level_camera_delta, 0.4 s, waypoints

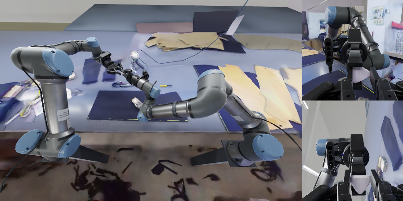R -204 506 605, -77 0 63, 0 100 0, 32. L -221 504 607, 77 1 -64, -64 0 -77, 28. Camera 770, 1 82 57, 100 -1 0

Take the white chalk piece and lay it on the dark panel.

R501498500500500500468 L500500500500500501526
